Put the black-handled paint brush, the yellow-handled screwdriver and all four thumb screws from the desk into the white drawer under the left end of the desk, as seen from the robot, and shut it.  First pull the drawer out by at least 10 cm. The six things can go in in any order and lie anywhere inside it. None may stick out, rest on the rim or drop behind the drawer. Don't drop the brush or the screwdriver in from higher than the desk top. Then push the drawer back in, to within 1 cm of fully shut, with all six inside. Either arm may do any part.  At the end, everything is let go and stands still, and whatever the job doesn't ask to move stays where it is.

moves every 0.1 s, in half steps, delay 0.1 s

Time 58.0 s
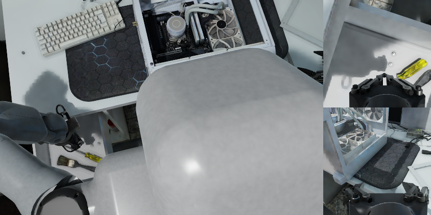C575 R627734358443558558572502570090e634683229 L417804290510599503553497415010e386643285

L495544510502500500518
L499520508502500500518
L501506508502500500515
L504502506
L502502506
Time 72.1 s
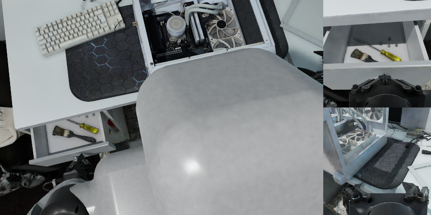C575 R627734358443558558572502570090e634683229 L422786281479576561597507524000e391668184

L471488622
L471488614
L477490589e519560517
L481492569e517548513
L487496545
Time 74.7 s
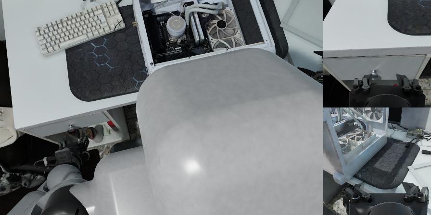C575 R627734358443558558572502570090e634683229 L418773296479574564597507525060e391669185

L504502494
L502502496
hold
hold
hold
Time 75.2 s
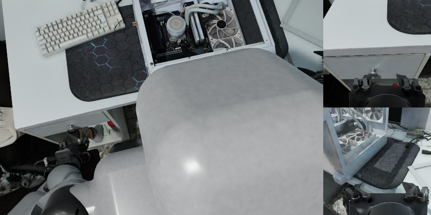C575 R627734358443558558572502570090e634683229 L418773296479574564597507524060e391669185

hold
hold
hold
hold
hold
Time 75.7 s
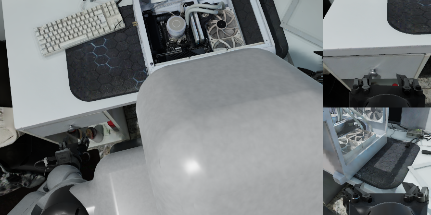C575 R627734358443558558572502570090e634683229 L419773296479574564597507524060e391669185

hold
hold
hold
hold
hold
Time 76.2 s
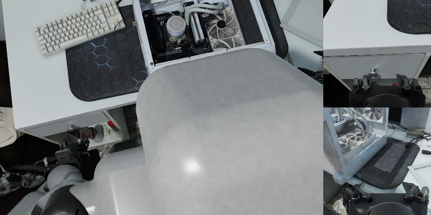C575 R627734358443558558572502570090e634683229 L419773296479574564597507524060e391669185

done
